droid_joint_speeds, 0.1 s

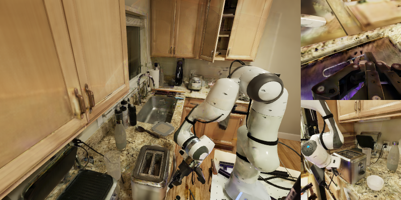R joints 13 1 7 -163 141 153 -126, 345 156 62, 44 47 -77, -21 88 41, 0. Camera 225 684 848, 38 -82 -43, -91 -42 0

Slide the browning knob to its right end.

[0.00, 0.00, 0.00, 0.00, 0.04, 0.01, -0.03, 0.99]
